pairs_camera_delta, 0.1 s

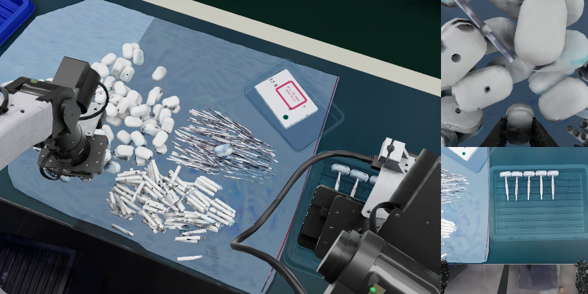R 166 91 592, 19 -5 98, 92 35 -16, 94. L -237 42 921, 0 41 91, 99 11 -5, 20. Camera 890, 0 -41 -91

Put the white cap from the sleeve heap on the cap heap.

R: position x=+0 y=+0 z=+0 | L: position x=+0 y=+0 z=+0 grip=-1
